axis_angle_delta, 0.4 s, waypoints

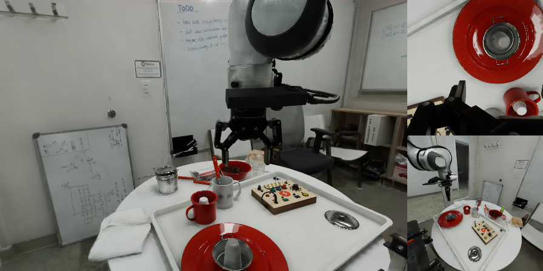R 445 205 270, 0 0 -100, 46 89 0, 84. Camera 122 488 450, 85 -46 -25, -48 -88 -4

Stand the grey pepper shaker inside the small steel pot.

done
